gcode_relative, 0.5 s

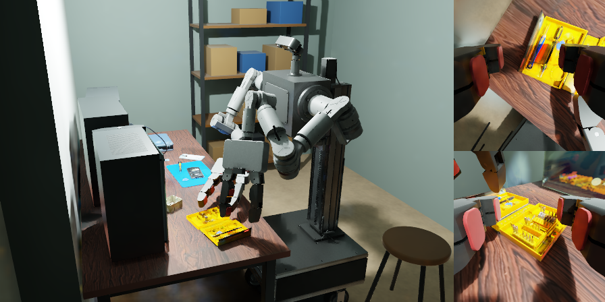R 464 232 61, 61 74 -27, 77 -64 -1, 106. L 426 404 89, 22 31 -92, 54 -83 -15, 106. Camera 935 1680 852, -32 -88 -34, -94 34 0

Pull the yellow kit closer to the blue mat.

T1 G91 G1 X0.5 Y-1.4 Z-4.7 A0.1 B0.1 C-0.4 S106.0
